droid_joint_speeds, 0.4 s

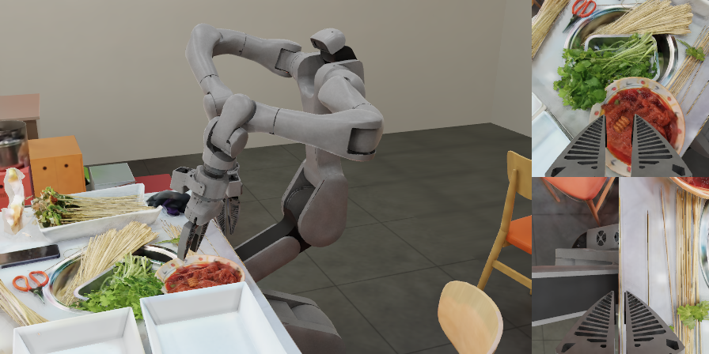R joints 25 -6 -120 -112 109 -57 -7, 52 26 38, -1 0 -100, 100 5 -1, 15. L joints 40 84 37 -121 -51 75 -41, 223 319 136, 25 -24 -94, -71 -71 0, 44. Base. Camera 440 1677 831, -28 -90 -34, -96 30 0

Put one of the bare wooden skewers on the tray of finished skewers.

[-0.03, 0.01, -0.02, 0.01, -0.01, 0.01, -0.01, 0.88, 0.00, 0.00, 0.00, 0.00, 0.00, 0.00, 0.00, 0.63, 0.000, 0.000, 0.000]
